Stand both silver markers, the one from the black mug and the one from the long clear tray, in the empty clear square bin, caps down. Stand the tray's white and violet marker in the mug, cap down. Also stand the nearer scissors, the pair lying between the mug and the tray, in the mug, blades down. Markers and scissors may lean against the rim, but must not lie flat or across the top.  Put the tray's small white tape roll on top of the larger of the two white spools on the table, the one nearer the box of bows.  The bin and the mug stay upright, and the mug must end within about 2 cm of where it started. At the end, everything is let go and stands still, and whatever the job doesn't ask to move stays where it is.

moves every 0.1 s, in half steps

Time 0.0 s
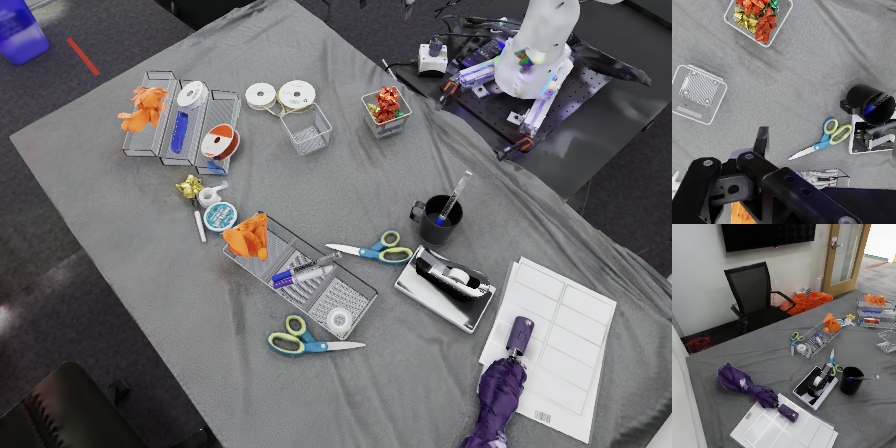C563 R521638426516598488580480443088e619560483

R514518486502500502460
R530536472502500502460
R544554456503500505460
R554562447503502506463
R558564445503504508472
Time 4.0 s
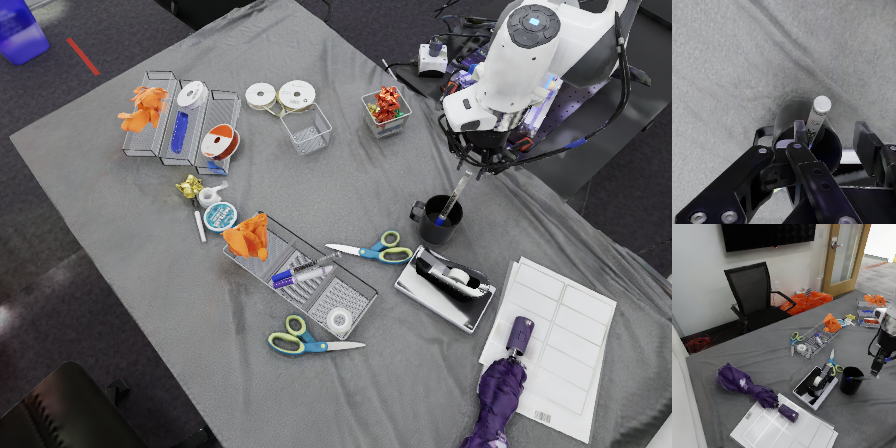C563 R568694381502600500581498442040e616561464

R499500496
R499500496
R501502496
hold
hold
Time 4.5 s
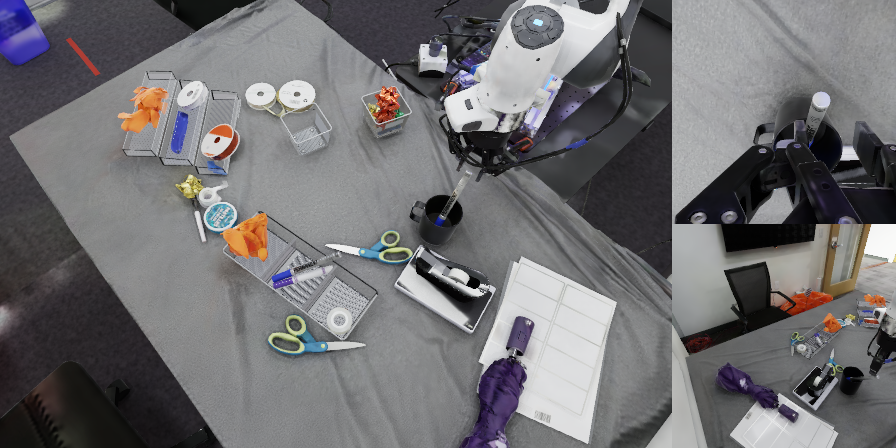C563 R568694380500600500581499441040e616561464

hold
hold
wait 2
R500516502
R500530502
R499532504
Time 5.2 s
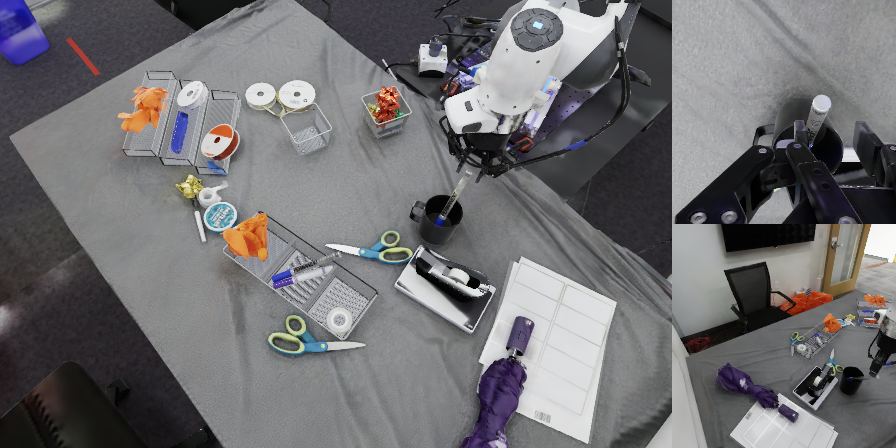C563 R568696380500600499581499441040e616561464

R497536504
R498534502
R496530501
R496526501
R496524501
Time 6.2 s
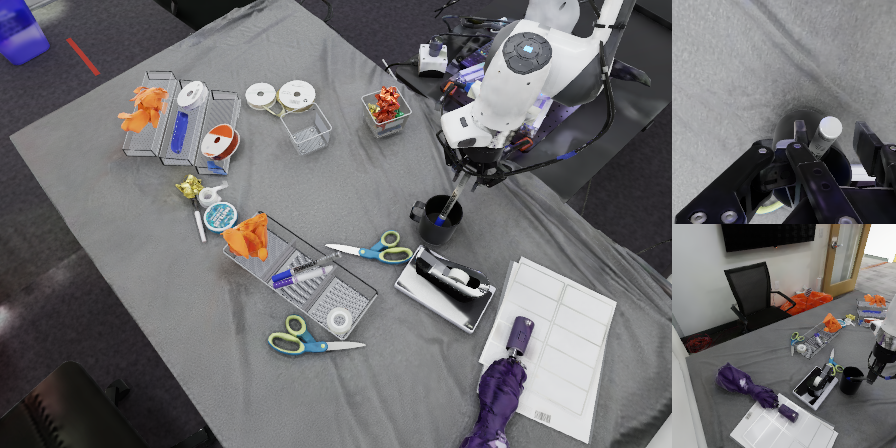C563 R568706381500600500582500442040e611563457

R494504501
R494500501
R494500501
R494498501
R494500501
R494500501
R494498501
R494500501
R496500499
hold
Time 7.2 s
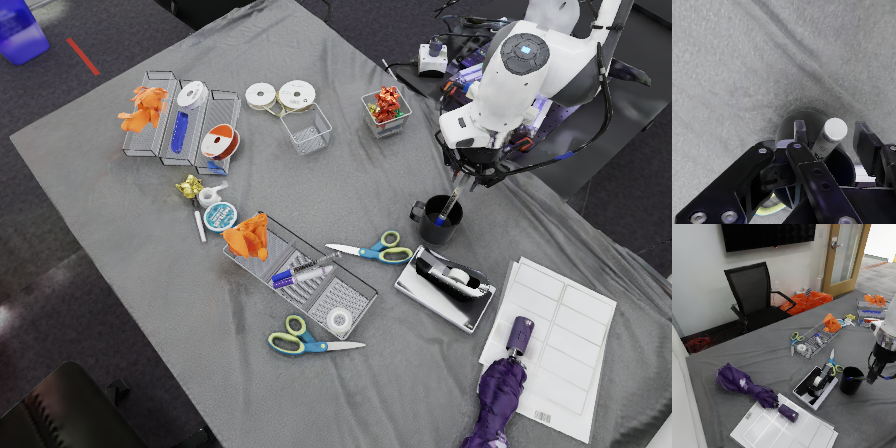C563 R568706381500600500581500442040e611563457

hold
hold
R500498498500500500460
R500498498500500500460
R500498498500500500463
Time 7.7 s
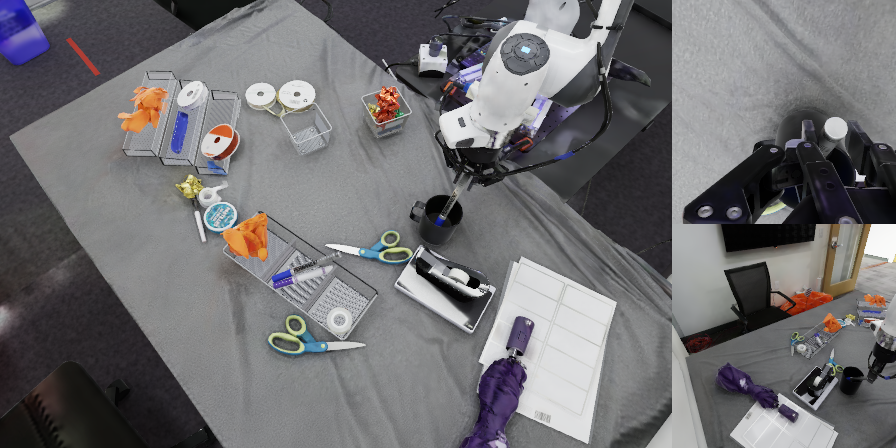C563 R568706381500600500581500442024e611563457

R500498498500500500472
R500500500500500500481
R500500500500500500486
R503472505500500500486
R507446509500500500486
R512402516
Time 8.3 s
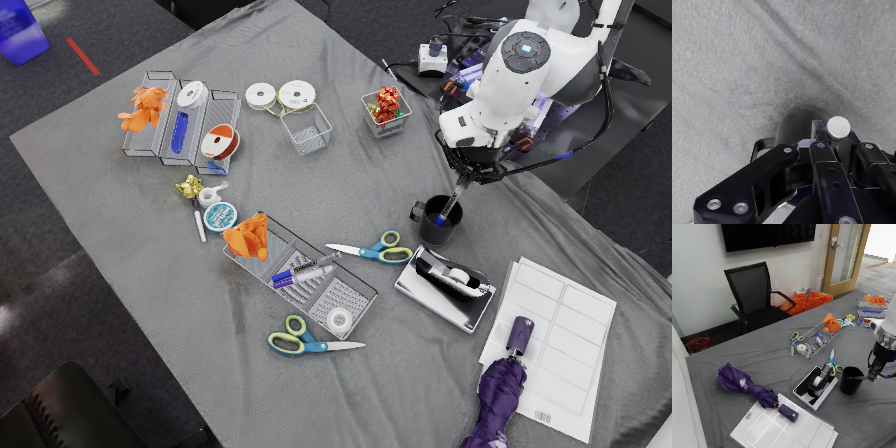C563 R567704381500600500581500442014e612562459

R517362524
R500346542506500499490
R483350562511500495490
R460394573517500494490
R439440575521498493490
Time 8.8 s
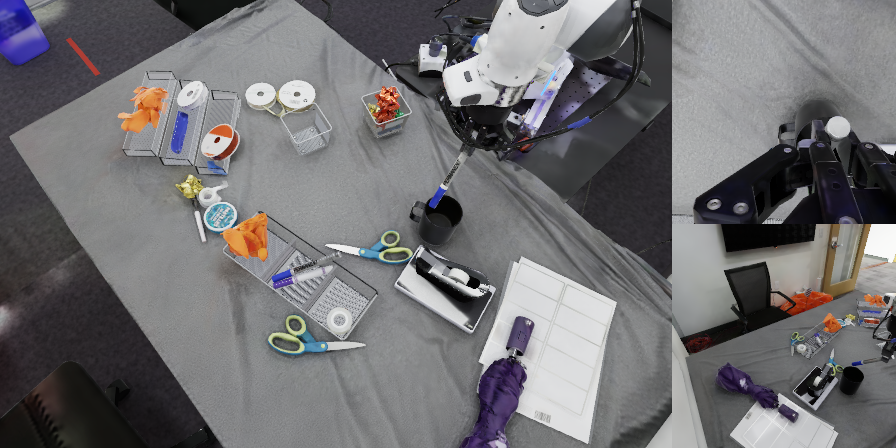C563 R563682387500600505580503440014e620560472

R428476571523498491490
R449496550519496491490
R448502543520496489490
R444502541522494489490
R433500547524494487490
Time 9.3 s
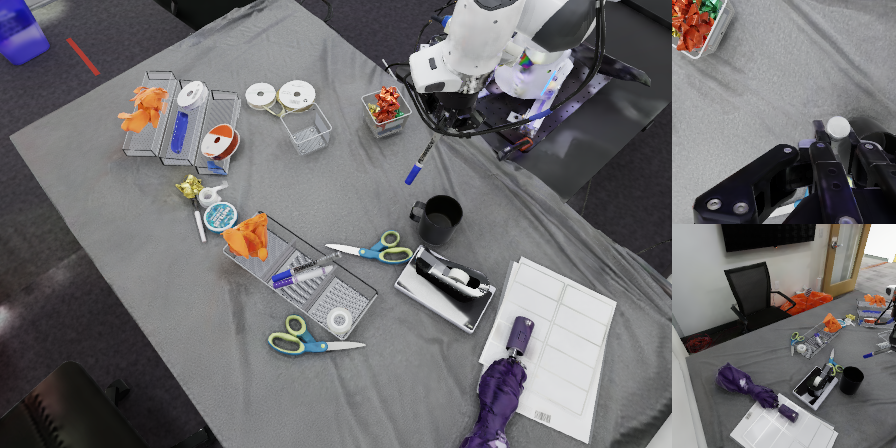C563 R551680398502599517580508440014e617560470

R447498535518496488490
R443498537520496489490
R440496540522496489490
R431494545524494489490
R447494533518496488490
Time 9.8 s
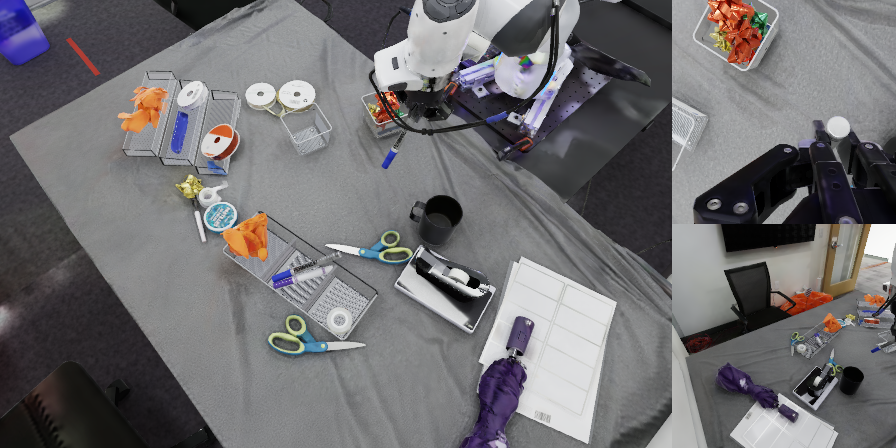C563 R538680406505596528580513441014e610561464

R445496535518496488490
R440496538520496487490
R431494545524496487490
R447494533518496488490
R443496533518496488490
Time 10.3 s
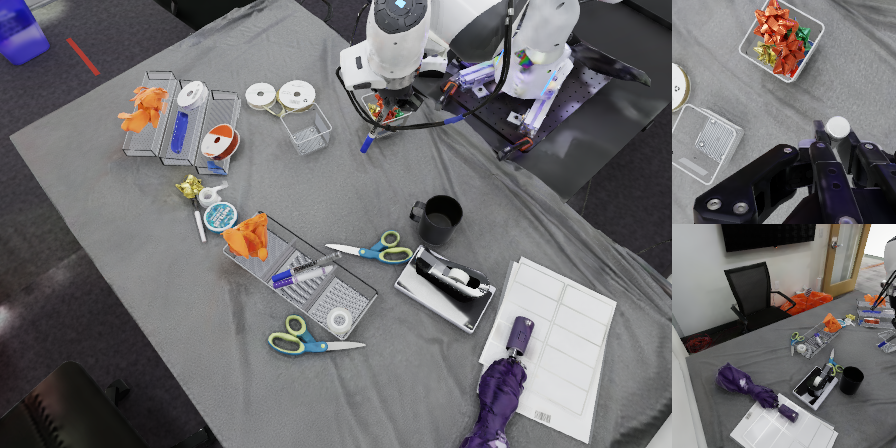C563 R526679414508592538580517442014e602564458

R441496536520496487490
R432496543524496487490
R447496531518496488490
R443502531518496486490
R441502534520496487490
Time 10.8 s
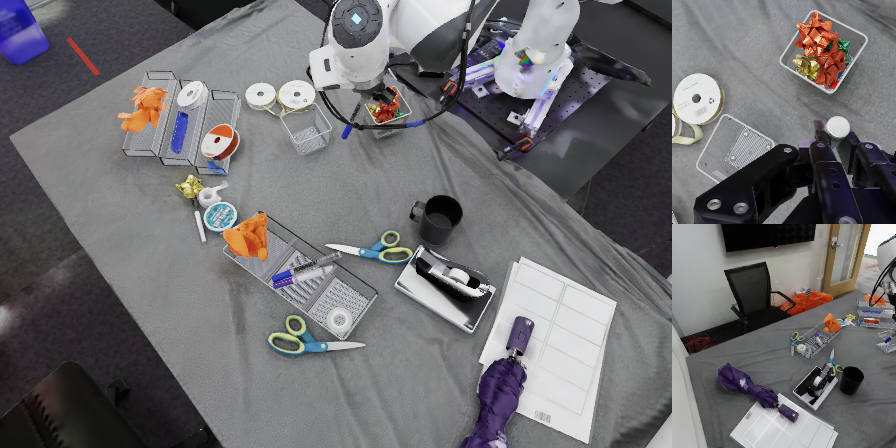C563 R514680421510587549581521445014e594568453

R436502540522496487490
R447502531518498488490
R454506524516498488490
R461506519514498488490
R467504518512496487490
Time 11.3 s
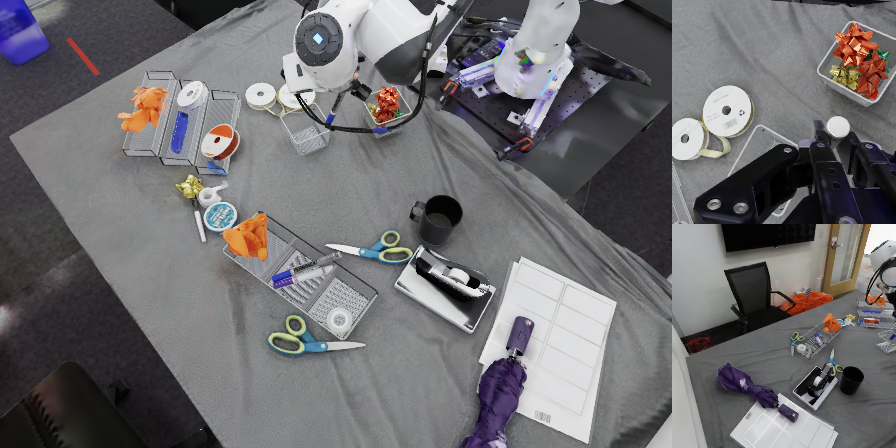C563 R504681428513581557581525447014e586574447

R472502514510498487490
R478502513510498489490
R483500510508498489490
R487498506507496491490
R489498507505496491490
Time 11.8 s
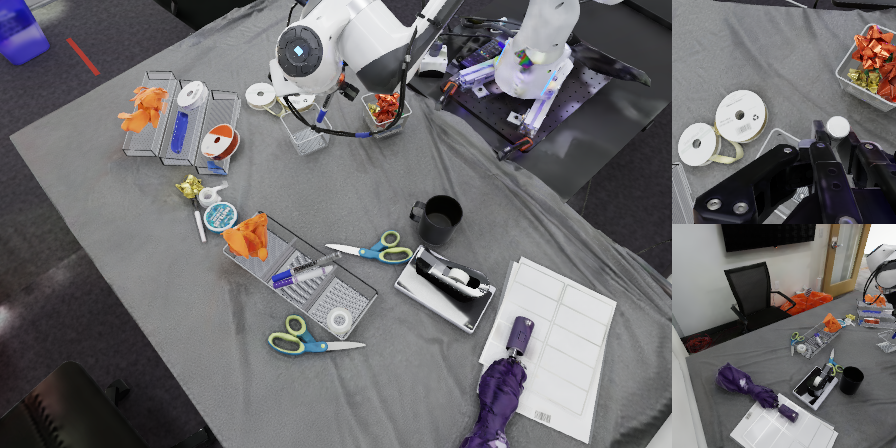C563 R498683431514578561581527448014e582577445

R491498507505498491490
R491498507506498489490
R495496505503498490490
R500496502503498490490
R504496499501498490490
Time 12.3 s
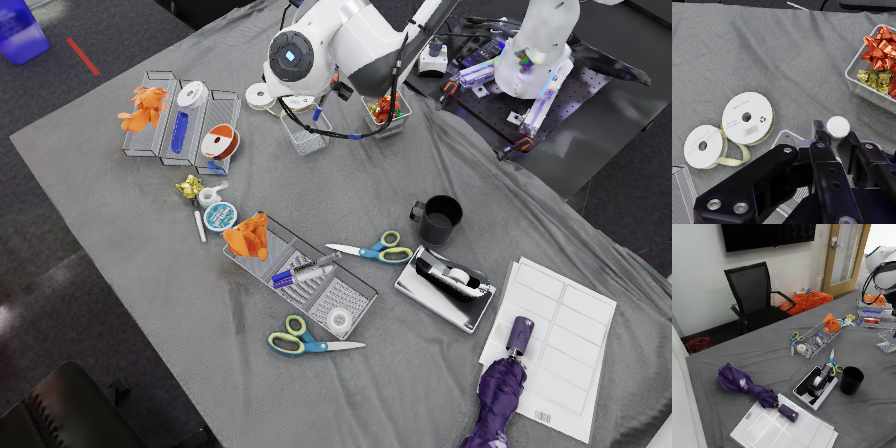C563 R496683432514576563581527448014e580579443

R506494497501496490490
R508494497501496492490
R508494497501498492490
R508494497501498494490
R507496495
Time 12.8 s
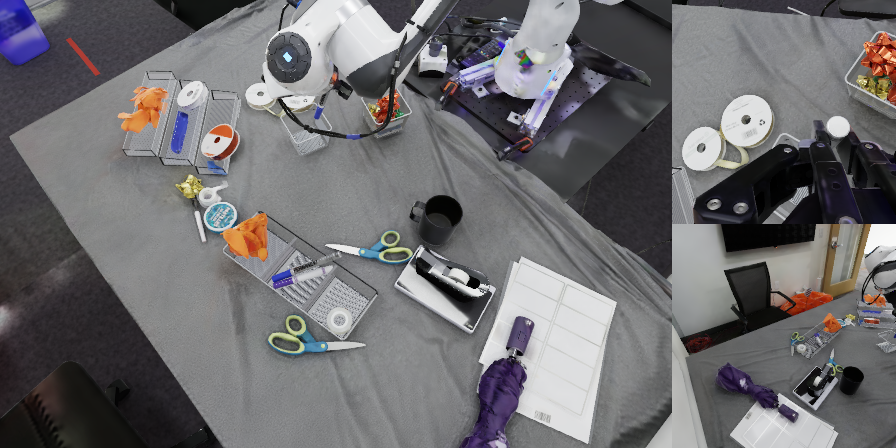C563 R496682433516575564583526450014e580580443

R507500495
R505502493
R505502495
R505502495
R505502497
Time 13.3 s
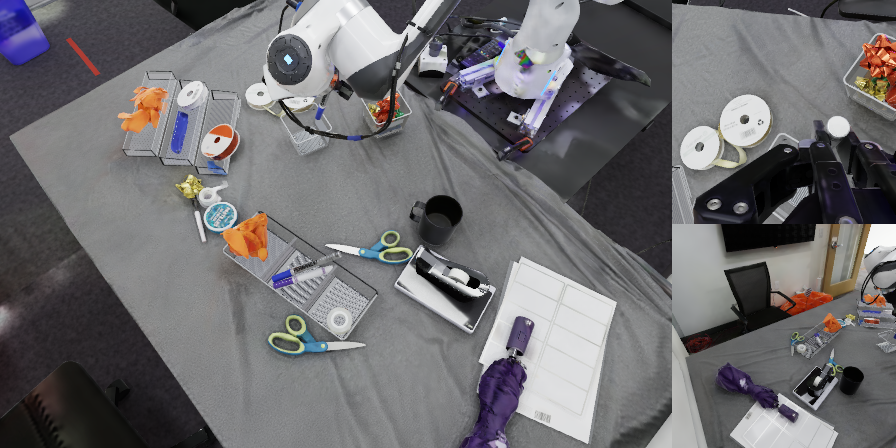C563 R497682432516575564583525451014e580580443

hold
hold
hold
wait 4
R500518500
R502538498
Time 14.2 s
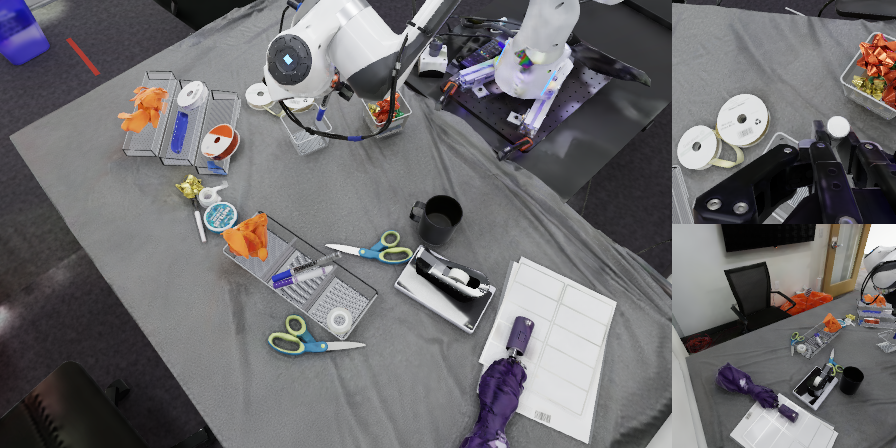C563 R497683432517575564583524450014e579580442

R503564496
R503580496
R501584494
R501564496
R501554494495500505490
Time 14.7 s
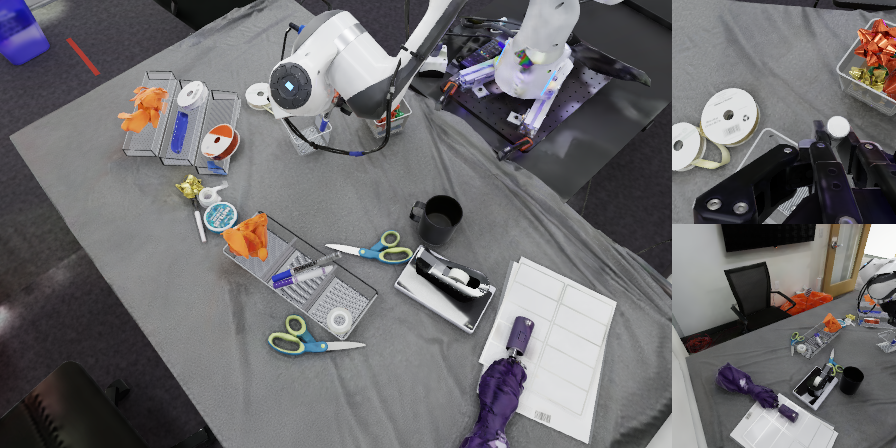C563 R498694432518574565583523450014e576584440

R499544494495500505490
R501540494495500505490
R501538496495500505490
R501536496495500505490
R503534496497500506490
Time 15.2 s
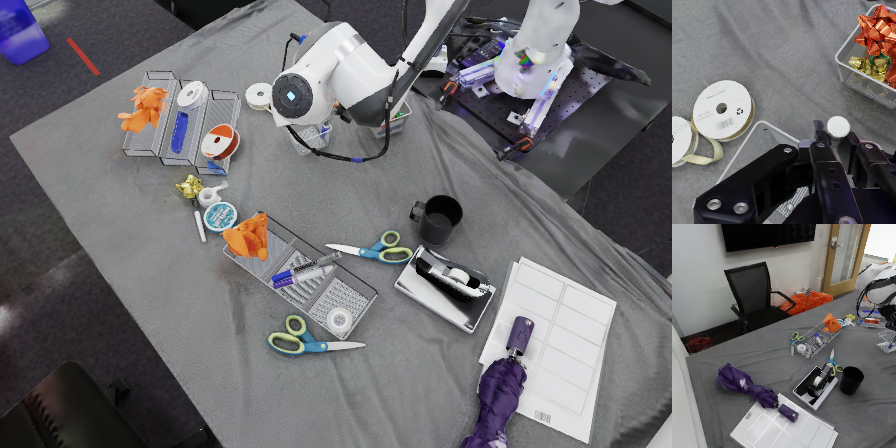C563 R498699431518574564584523450014e575586438

R503534496497500506490
R503534496497500506490
R503530496495500505490
R503524496495500505490
R502518498495500505490
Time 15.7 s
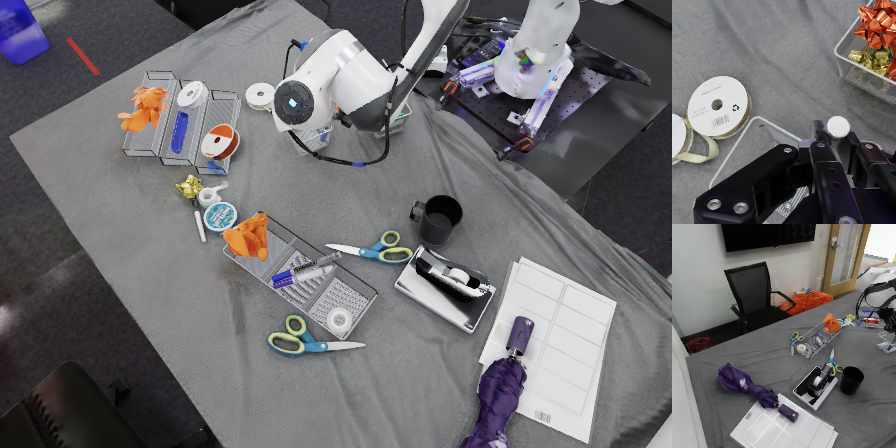C563 R498702431518574564584523450014e574587438

R502514498497500506490
R502512498497500506490
R502510498
R502504500
hold
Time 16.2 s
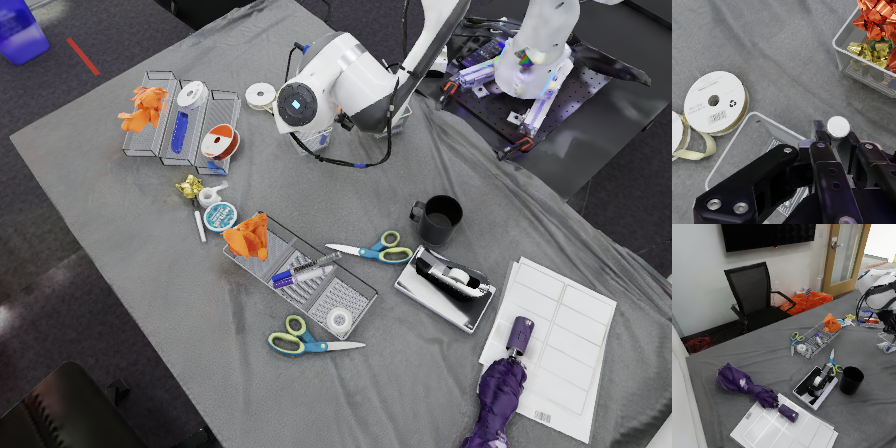C563 R498705430516576563583524450014e574587438

R500496502
R500494502
R500492502
R500494502
R500494502
R499496504
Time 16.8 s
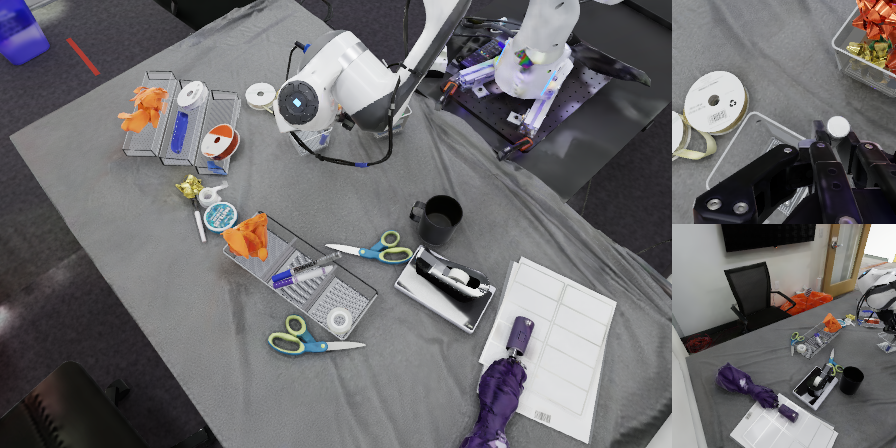C563 R498704430516576563583525449014e575587438

hold
hold
hold
hold
hold
hold
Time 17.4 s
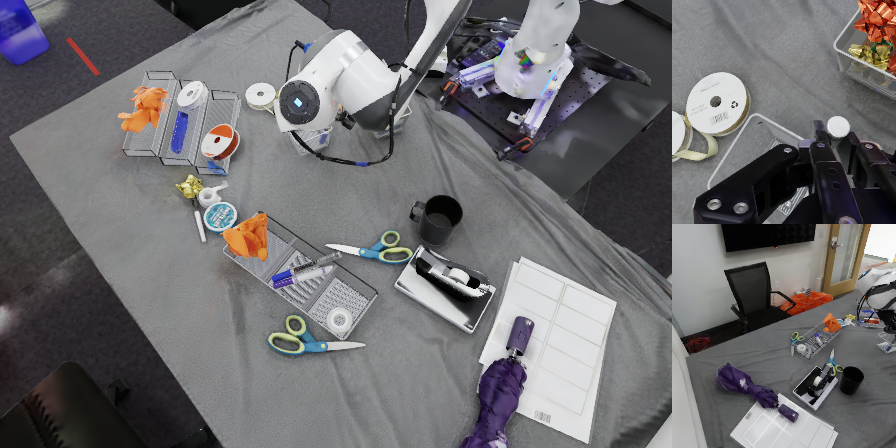C563 R498704431516576564583525450014e575586438

R498502500500500500525
R498500500500500500525
R498500500500500500525
R498500500500500500516
R500500498500500500507
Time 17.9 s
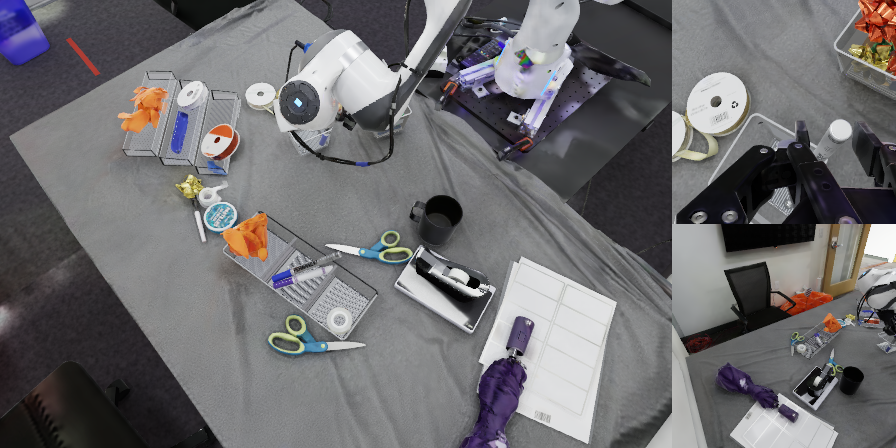C563 R498704431516576564583525450038e575586438

R500500498
hold
R498500500
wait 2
R494480481
R489458462
R489448436494506503500
R493446418487512504500
R502454413485516504500
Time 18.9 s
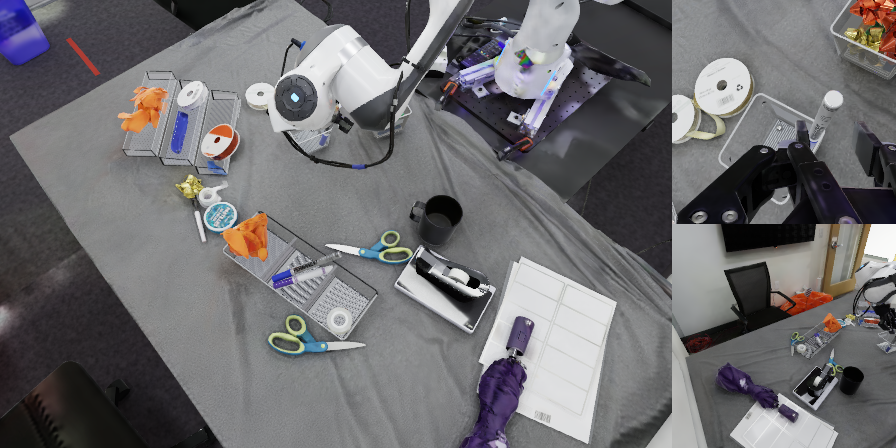C563 R495698422513579560581526448038e575586438

R512476409479524507500
R517498403472530510500
R518508428479524507500
R514518425474524511500
R515522417470526512500
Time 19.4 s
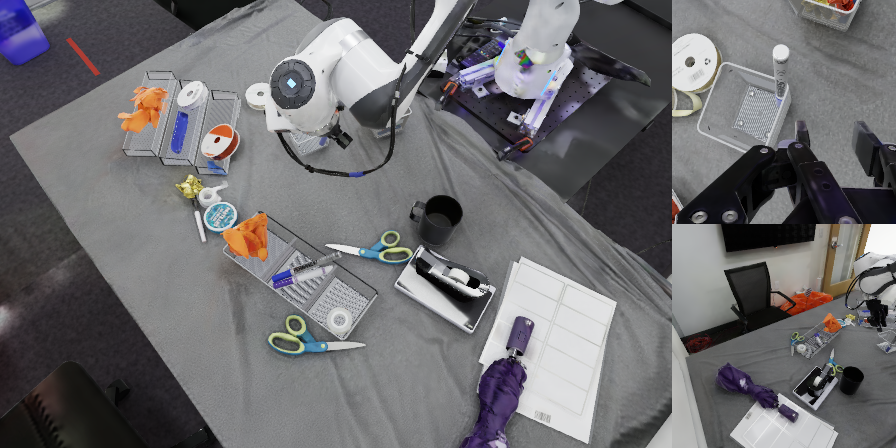C563 R496697408514588545571523434038e576585438

R515520433475522509500
R520520430472524510500
R523522422468528514500
R522518440475522509500
R527518435472524510500
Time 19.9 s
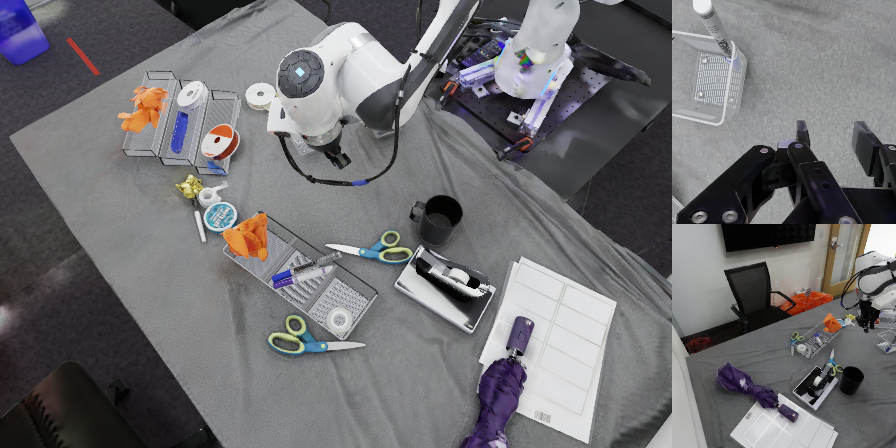C563 R496701394510595528559517421038e577584439

R526520427468526512500
R524516443475522509500
R527518437474524511500
R524520427470526512500
R522516442477520509500
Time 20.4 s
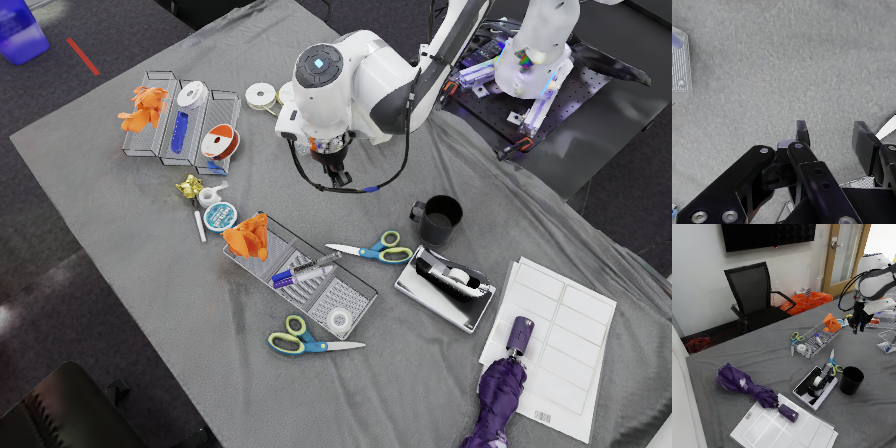C563 R497704383505599511547508412038e579582439

R525518437474522511500
R524518429470526512500
R521514446477522509500
R524518441474524511500
R521520432470526512500
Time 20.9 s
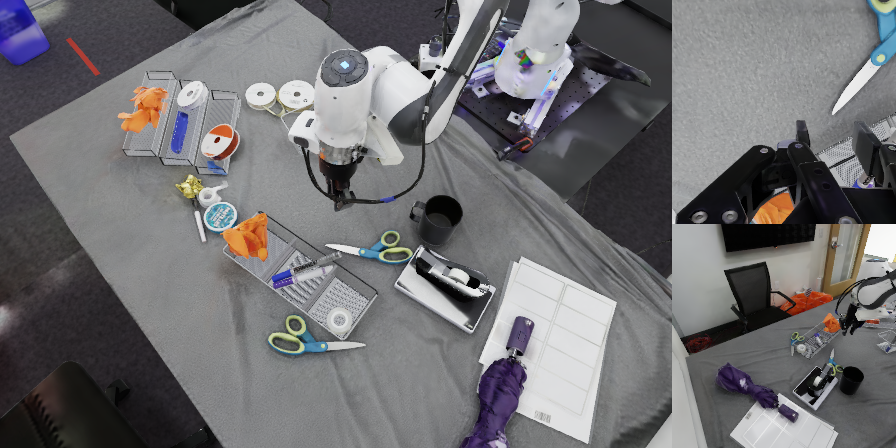C563 R499707369495600493534495406038e581582438

R519516448477522509500
R521518448477522509500
R517518448477522509500
R513520447477520509500
R513520463485516506500
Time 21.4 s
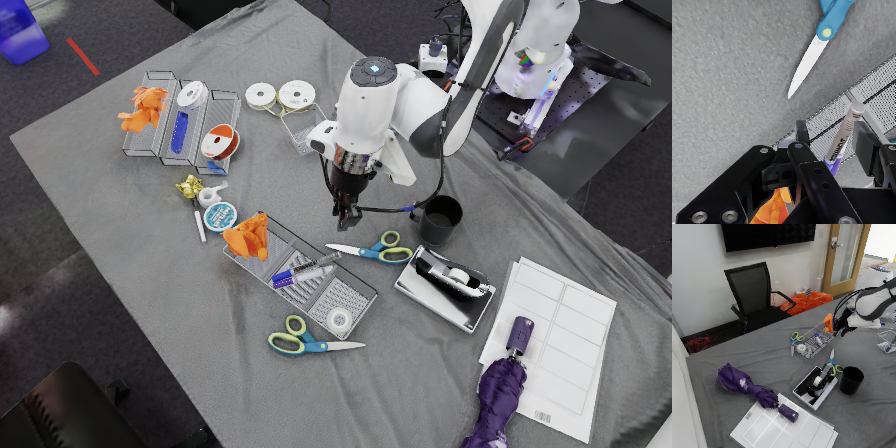C563 R501709358486596478523482404038e582582437

R508522469487514504500
R504522470489512505500
R504524472489512505500
R503526474489510505500
R503526476492510503500
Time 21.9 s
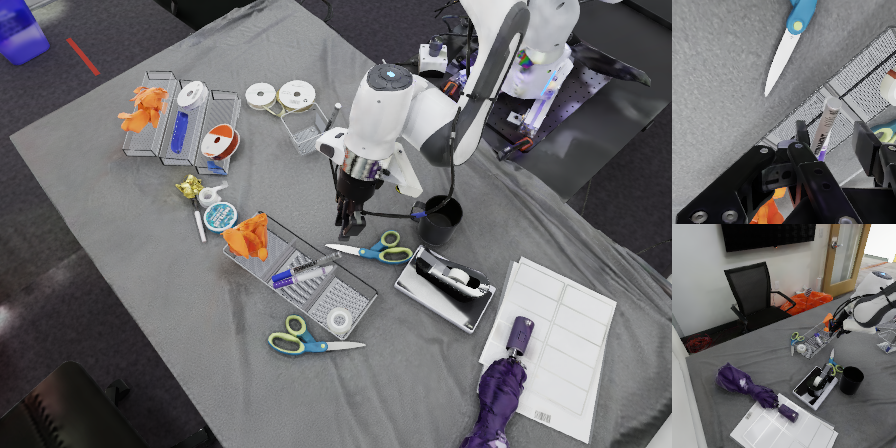C563 R502709353480594472518475405038e583583435

R503526478492510503500
R503524480494510503500
R503524480494510503500
R502522484496508501500
R501520492
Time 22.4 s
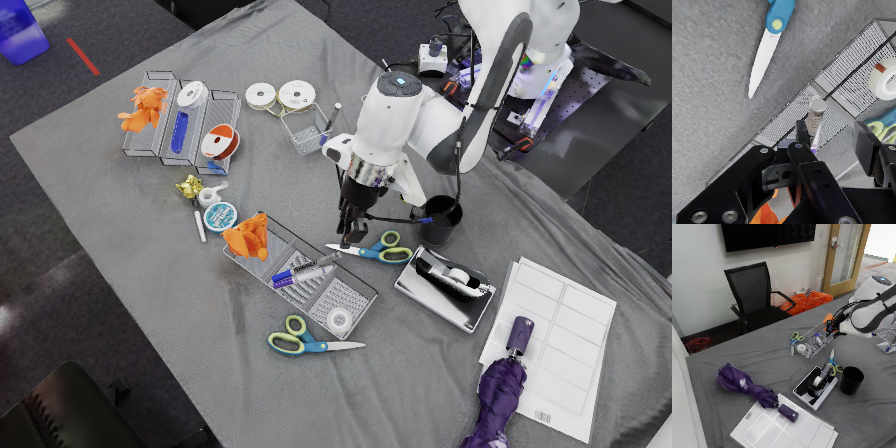C563 R503710349477592468514471405038e583584433

R498520498
R498518500
R498518500
R498518500
R498516500
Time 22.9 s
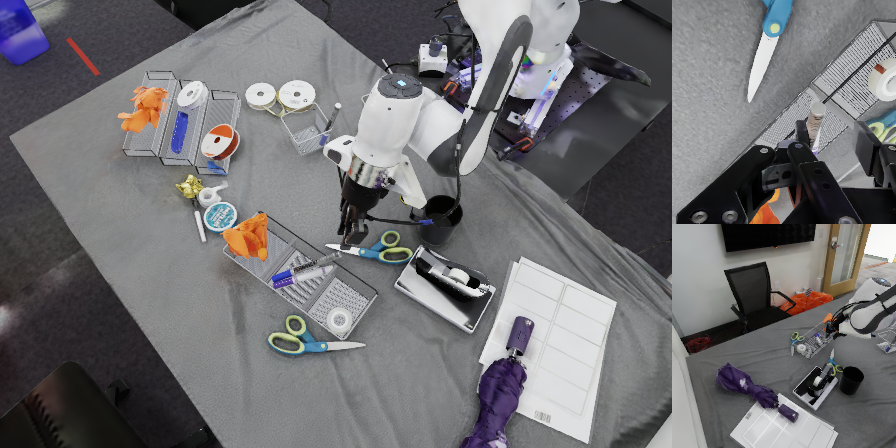C563 R503711349477592468513470405038e583584432

R496512499
R494506499
R494500497
R494498497
R494496497
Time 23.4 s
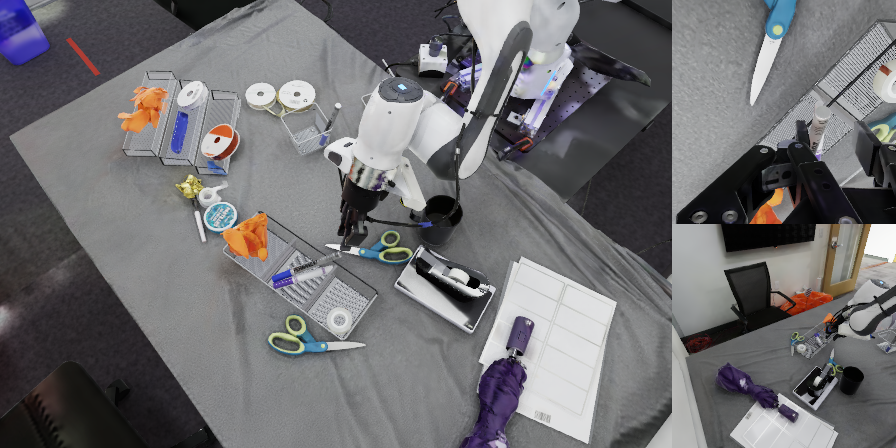C563 R503713349476592469512471405038e583585431

R496498497
hold
hold
hold
hold
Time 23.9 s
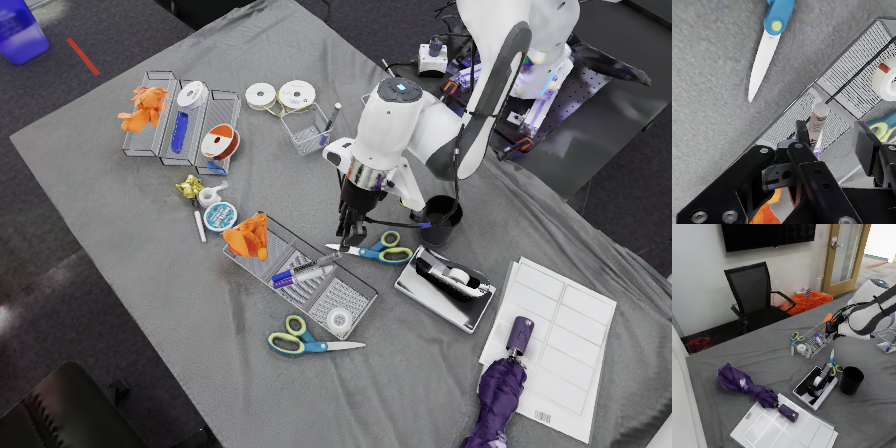C563 R502713349476592469513471405038e583586431

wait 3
R499516496
R493530491
R493530489
R492534487
R490532485
R490528485
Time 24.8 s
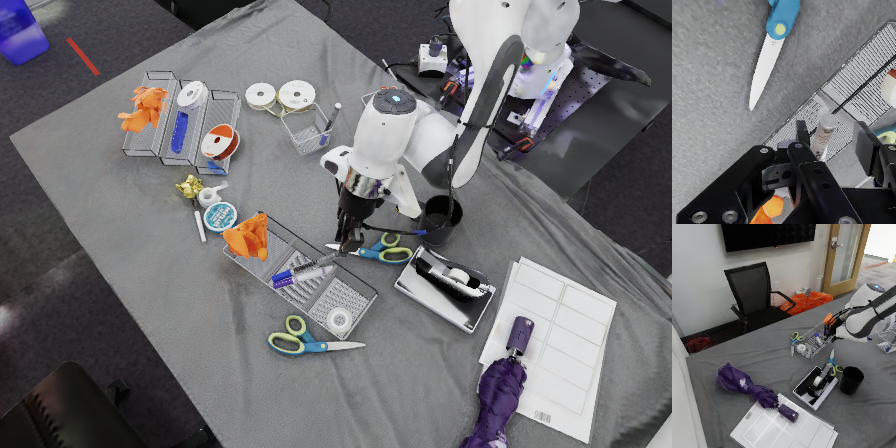C563 R501718348477592470513472405038e581589428

R490524485
R492520485
R492518485
R492518485
R494518485
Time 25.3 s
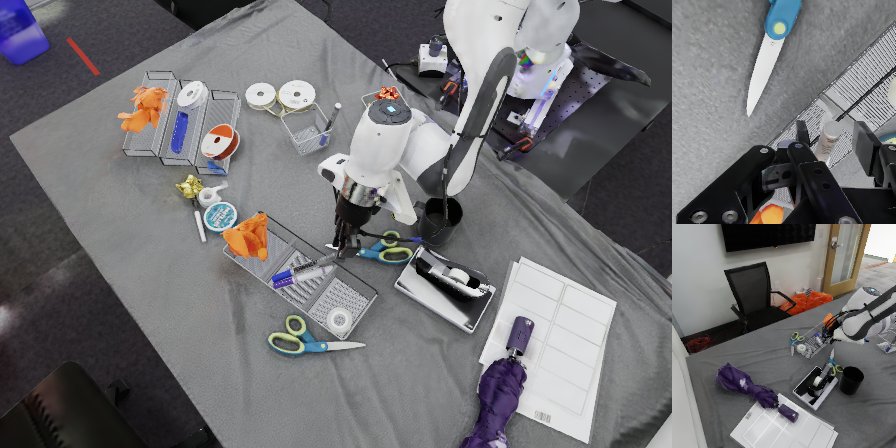C563 R500722346477593470513472405038e579592426

R496512487
R497508490
R497502492
R497498492
R499498492
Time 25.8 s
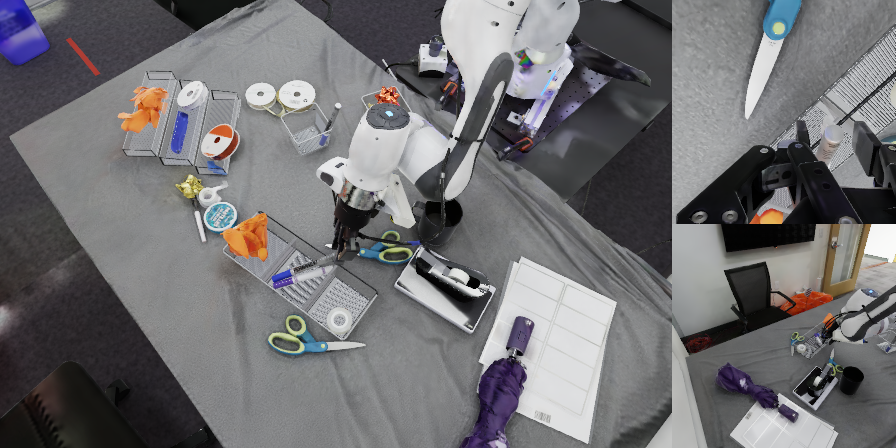C563 R500723346477593470513472405038e578594426

R499498494
R501500496
hold
hold
hold
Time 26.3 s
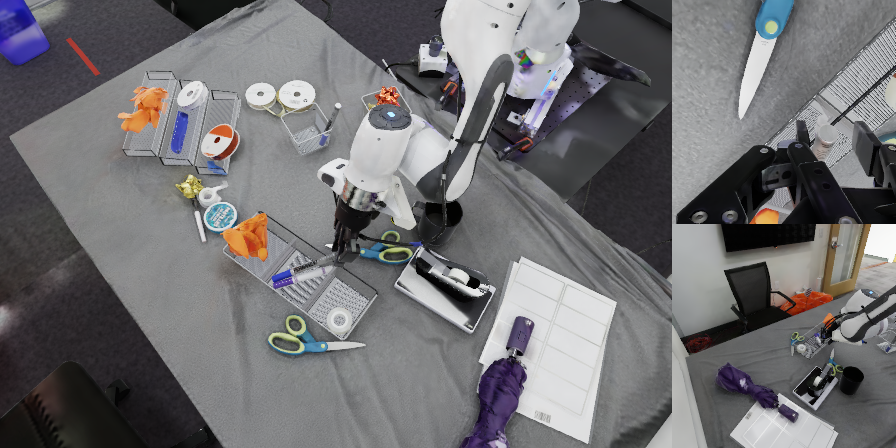C563 R500723345476592469513471405038e578594426

hold
hold
hold
hold
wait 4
R502498502500502500462
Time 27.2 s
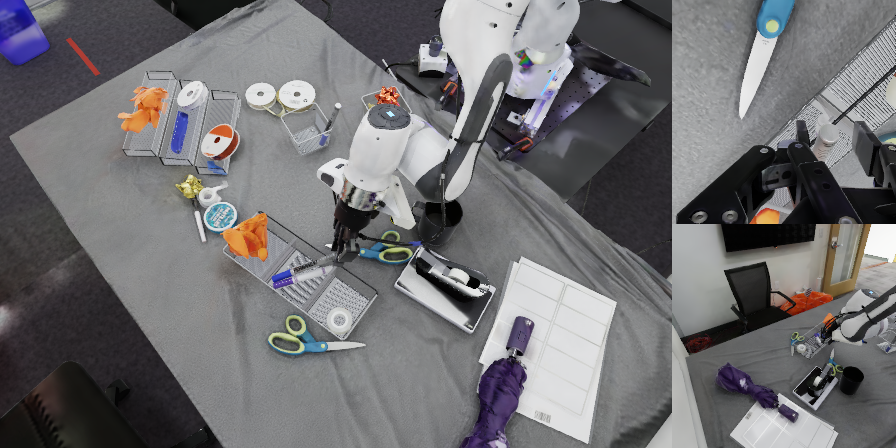C563 R499724345476592469513471405037e578594426

R502498502500502500462
R502498502500502500465
R502498502500502500474
R502498502500502500483
R502498502500502498487
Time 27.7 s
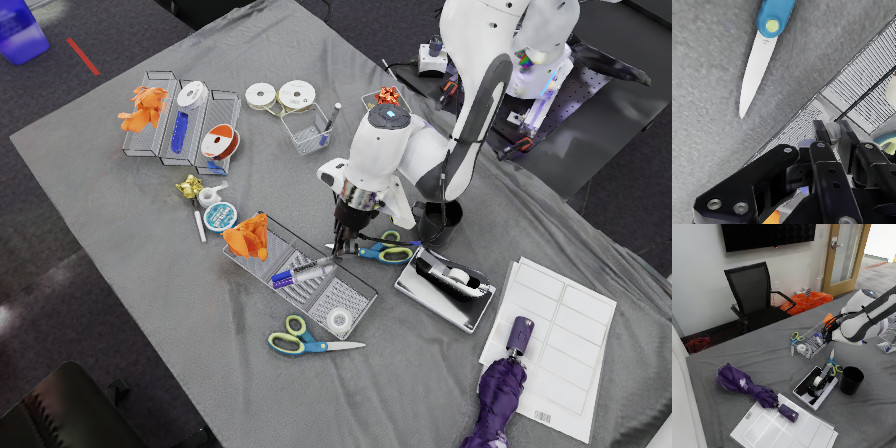C563 R499723345476592468513471405013e578593426

R510468503500502498487
R519438507500502498487
R530394514501504496490
R543358524501508492490
R546348547501518480490
R545350567498528469490
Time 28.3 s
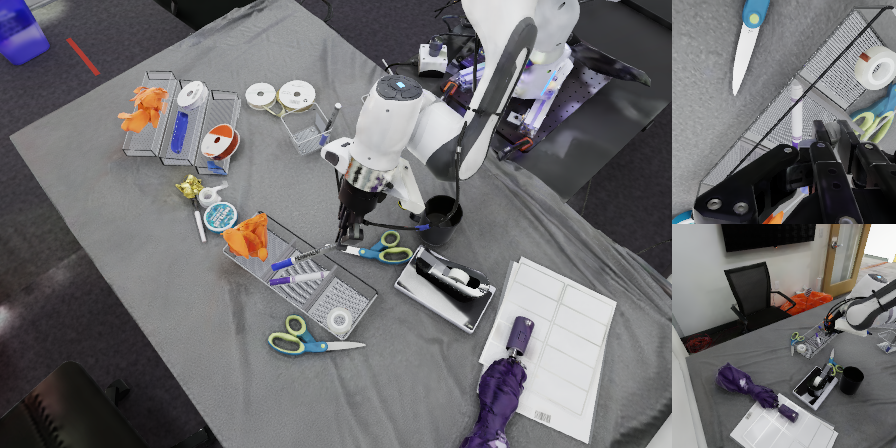C563 R502706346477592468507468405013e585583432

R537368584497536461490
R530388591497540459490
R522408592496542457490
R516422591496542457490
R508436592496542457490
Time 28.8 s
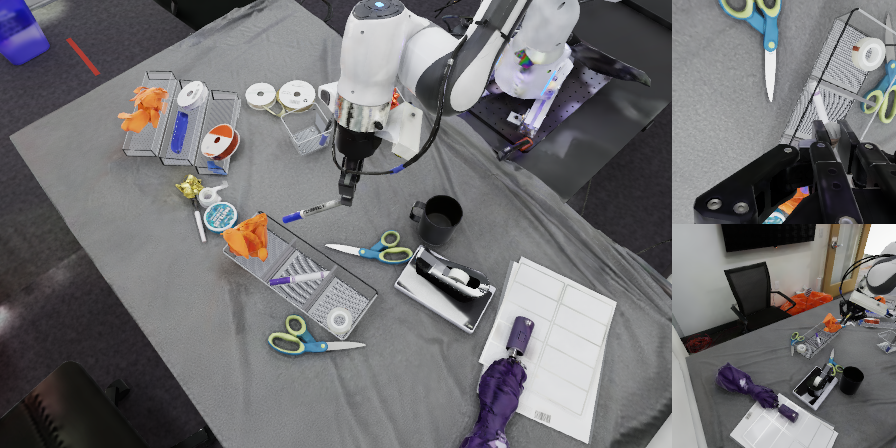C563 R504686361491594468476467409013e592571445

R502444593493542459490
R503462567496530469490
R499468568496528469490
R499472570496532467490
R498476556496526471490
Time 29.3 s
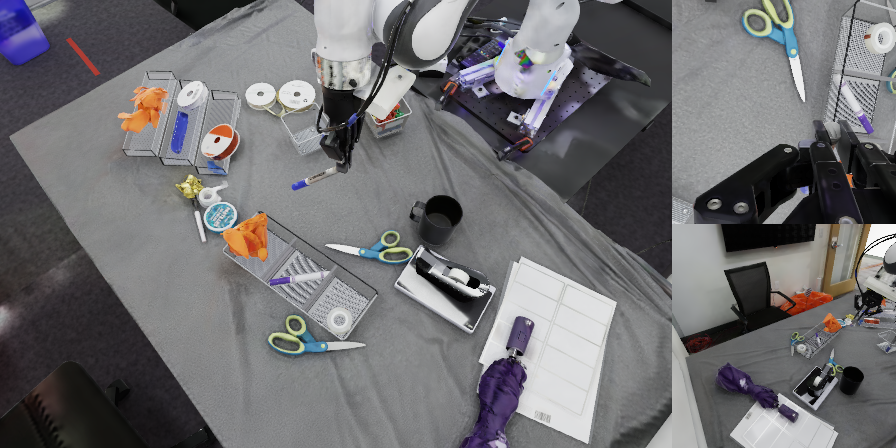C563 R503681375502594465452471417013e593568452

R491474567496528471490
R488474573494530469490
R490476559496526473490
R483476566496528471490
R478476570494532467490
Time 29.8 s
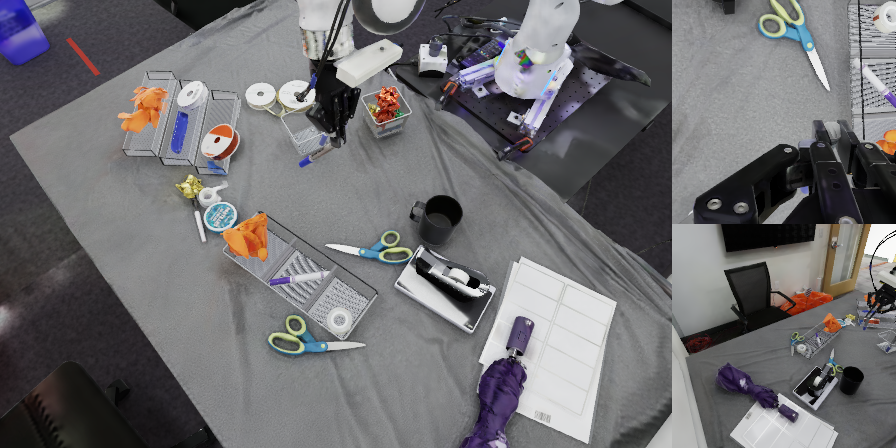C563 R500679388511592461435477428013e592568457

R480476556496526471490
R469478562494528469490
R463478564494532467490
R467484550496526471490
R454490554496528469490
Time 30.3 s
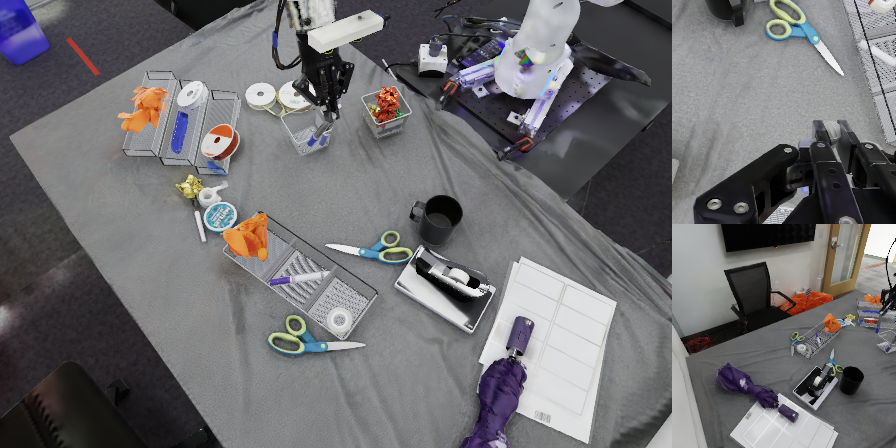C563 R497677402518587455420486442013e590568460

R446494555497532465490
R452496542498526471490
R440500540498526471490
R437502534496526471490
R435502530496524469490
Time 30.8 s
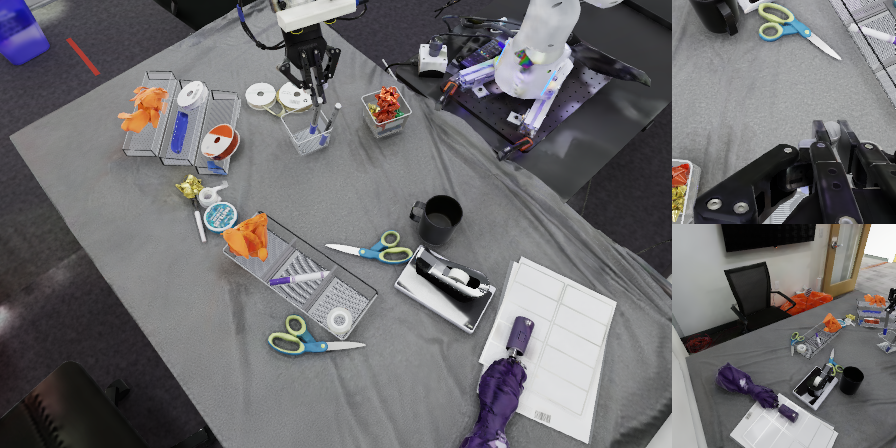C563 R490676410522583449410497456013e584571461

R436504528498522473490
R440504522499518476490
R448504513501514480490
R457500508500512482490
R463500505500510484490
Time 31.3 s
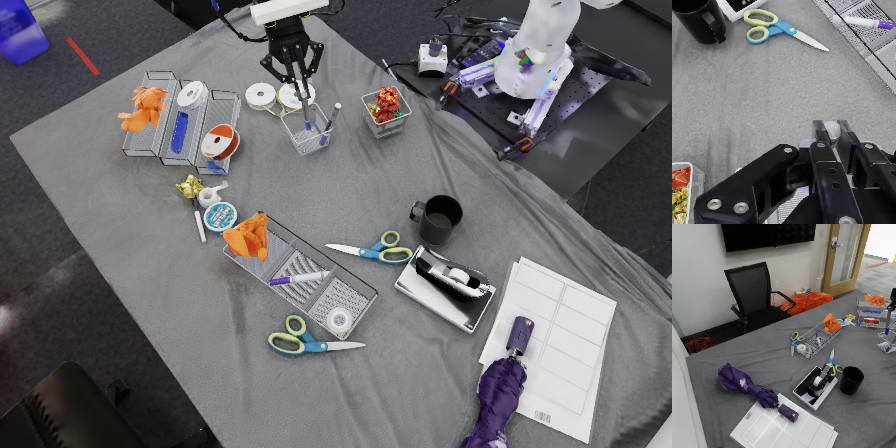C563 R482678415525579444406506467013e575576460

R467498506500508484490
R469498508500508486490
R468498510500508486490
R470498510500506486490
R477498507502504488490
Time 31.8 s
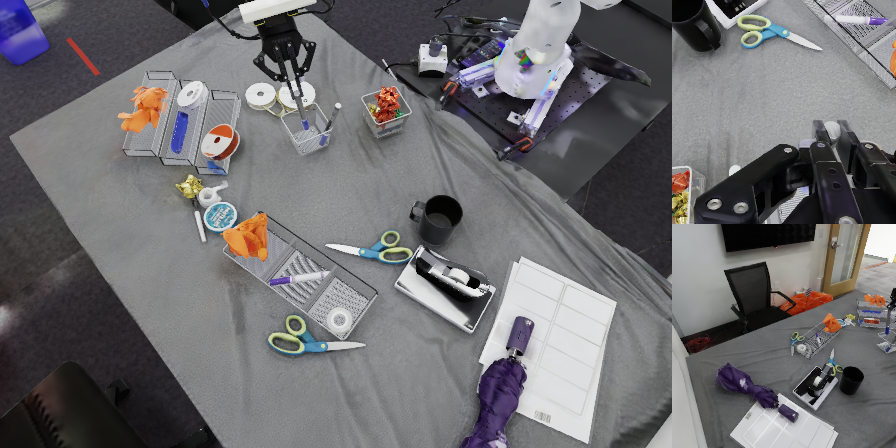C563 R478678416526577442405510471013e572579460

R481498504501502490490
R486498500501502492490
R490496499501502492490
R490496501501502492490
R492496501501500492490
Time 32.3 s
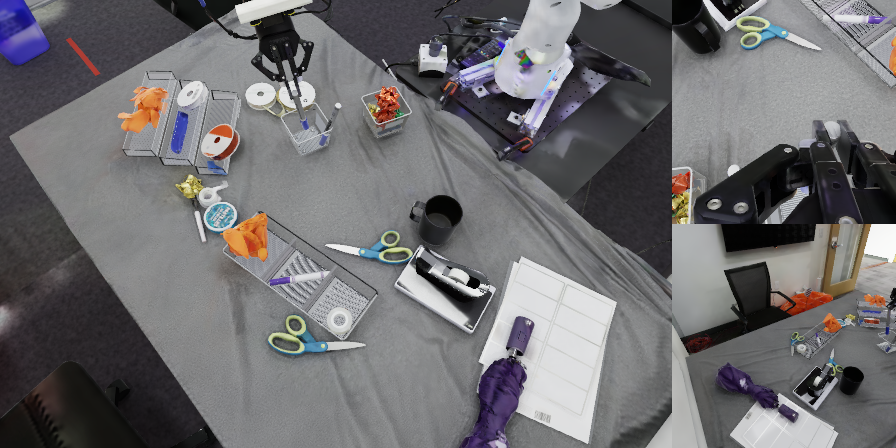C563 R478678416527577442405512472013e571580460

R490496501
R490498503
R494500501
hold
hold
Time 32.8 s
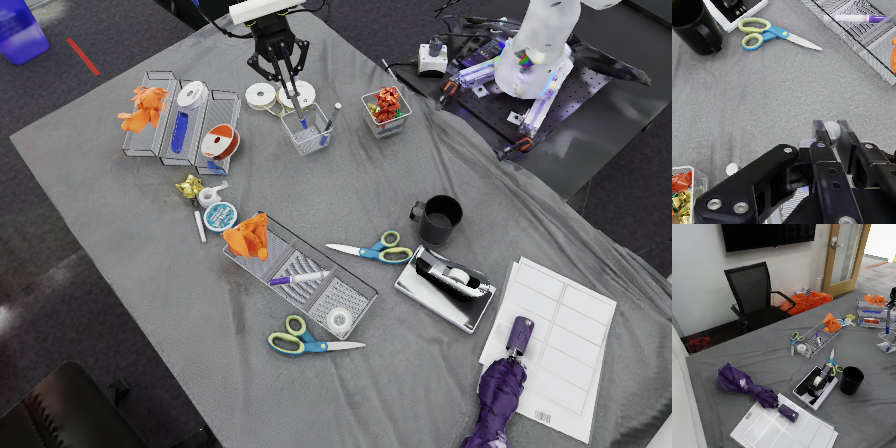C563 R476678416529576442405515472013e568582459

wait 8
R502518498
R503538496500500502490
R501564494499500504490
R499582492
R493588489499500508490
